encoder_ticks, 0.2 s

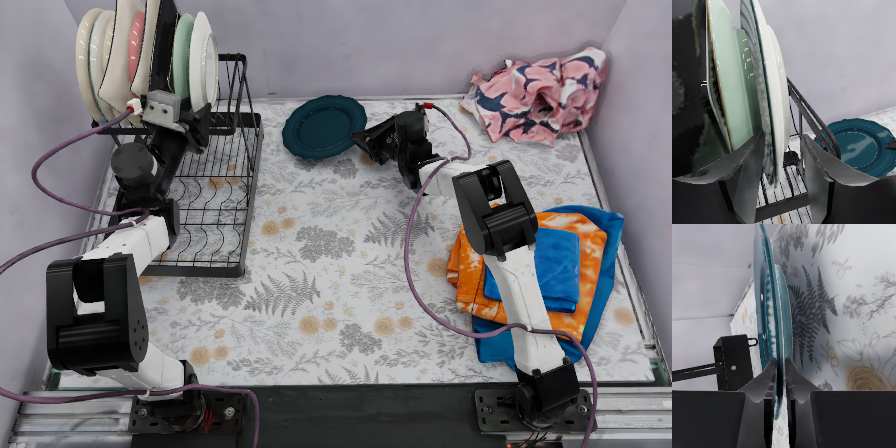R joints 21 146 99 26 -9 73, 602 -9 51, 81 48 -34, -16 -38 -91, 5. L joints 5 88 46 57 23 -1, 469 280 299, 92 -31 24, -29 -95 -9, 30. Camera -185 18 964, 52 2 -86, 0 -100 -2
2284,3707,3173,2347,1940,2880,5,2102,3053,2574,2692,2311,2037,30

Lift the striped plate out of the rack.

2288,3727,3171,2318,1955,2877,0,2102,3059,2578,2702,2309,2031,12
